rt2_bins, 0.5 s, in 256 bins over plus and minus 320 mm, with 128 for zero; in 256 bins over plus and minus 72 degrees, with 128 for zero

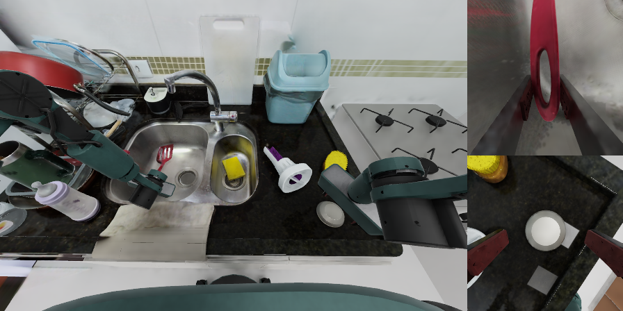R 370 -304 72, 16 -31 -94, -88 -48 0, 86. L 528 351 -108, 27 50 -82, -11 -83 -55, 24. Base. Head 0 52. Camera 212 -1 512, 62 -1 -78, -2 -100 0

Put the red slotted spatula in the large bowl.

0 128 128 128 128 128 128 0 128 128 124 128 128 128 255 128 128 128 128 128
